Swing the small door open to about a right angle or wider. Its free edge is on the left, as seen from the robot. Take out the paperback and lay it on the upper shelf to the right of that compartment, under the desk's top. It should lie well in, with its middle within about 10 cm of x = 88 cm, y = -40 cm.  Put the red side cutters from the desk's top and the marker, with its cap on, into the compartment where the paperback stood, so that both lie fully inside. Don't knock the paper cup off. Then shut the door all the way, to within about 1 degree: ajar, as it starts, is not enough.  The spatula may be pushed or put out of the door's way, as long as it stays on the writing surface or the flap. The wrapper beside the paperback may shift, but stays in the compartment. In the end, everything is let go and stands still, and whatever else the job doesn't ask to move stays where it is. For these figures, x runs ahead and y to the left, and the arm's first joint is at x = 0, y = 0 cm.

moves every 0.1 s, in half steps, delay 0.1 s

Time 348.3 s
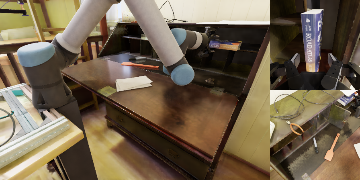C528 R602533427583519552514402512051

R494496485499468511460
R498494492500474506460
R501492496499482504467
R501492498501490502477
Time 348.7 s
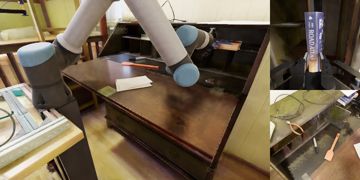C528 R601534426575523562517403514014

R504492501500494500486
R507492502500498500494
R509492504
R510494507
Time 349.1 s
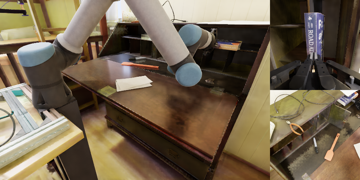C528 R602533426573523564517403515001

R511496509
R512498511
R515500515
R515502517
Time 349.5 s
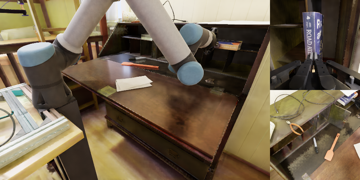C528 R603532427574523564517403515001

R521502521
R525504528
R530504531
R533504534
